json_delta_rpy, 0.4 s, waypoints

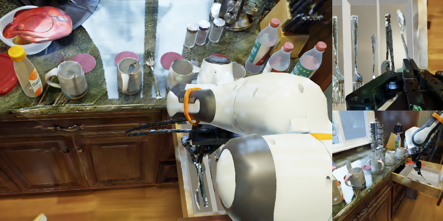R 389 40 191, -37 -3 -93, -15 99 3, 4. Camera -27 197 1091, 54 -4 -84, 7 -99 9

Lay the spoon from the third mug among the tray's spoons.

{"arm": {"position": {"x": 29.1, "y": -2.1, "z": -44.6}, "rotation": {"roll": -1.5, "pitch": 0.3, "yaw": -0.8}, "grip": 0.00}}
